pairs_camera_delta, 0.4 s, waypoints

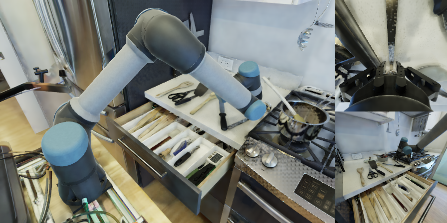R 440 -2 996, 41 59 70, -50 -49 71, 32. Camera 618, -2 -82 -58

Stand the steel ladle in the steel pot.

position x=-1 y=+11 z=+10 rotation rx=-0.1 ry=-0.1 rz=+0.0 grip=-1
